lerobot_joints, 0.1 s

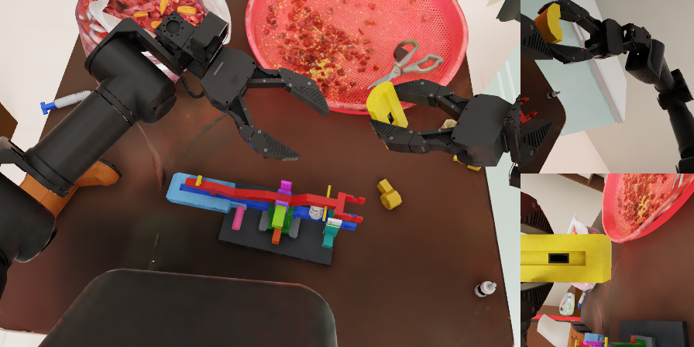R joints -86 -89 92 -119 119 -12 -27, 479 -204 264, 49 75 -44, -87 45 -20, 56. L joints -57 21 -51 -72 34 -6 -82, 416 -91 277, -42 -88 -23, -83 47 -29, 73. Camera 73 -45 819, 45 4 -89, 9 -100 0
{"right_j1.pos": -86.4, "right_j2.pos": -89.1, "right_j3.pos": 91.9, "right_j4.pos": -118.7, "right_j5.pos": 118.7, "right_j6.pos": -12.4, "right_j7.pos": -26.6, "right_grip.pos": 52, "left_j1.pos": -57.1, "left_j2.pos": 21.2, "left_j3.pos": -51.1, "left_j4.pos": -72.2, "left_j5.pos": 34.2, "left_j6.pos": -5.6, "left_j7.pos": -82.5, "left_grip.pos": 68}

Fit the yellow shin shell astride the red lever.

{"right_j1.pos": -83.0, "right_j2.pos": -87.8, "right_j3.pos": 94.9, "right_j4.pos": -115.6, "right_j5.pos": 118.6, "right_j6.pos": 1.3, "right_j7.pos": -25.0, "right_grip.pos": 41, "left_j1.pos": -57.4, "left_j2.pos": 20.6, "left_j3.pos": -51.4, "left_j4.pos": -71.8, "left_j5.pos": 33.8, "left_j6.pos": -5.9, "left_j7.pos": -82.5, "left_grip.pos": 68}
